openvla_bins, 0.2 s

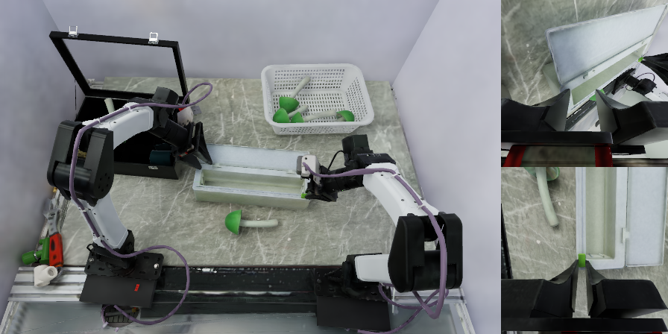R 161 75 930, -73 24 64, 9 -89 44, 12. L -138 -16 970, 64 38 66, 77 -28 -58, 44. Camera 939, 2 -50 -87

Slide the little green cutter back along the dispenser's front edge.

128 126 129 127 127 126 8 128 128 128 128 128 128 128
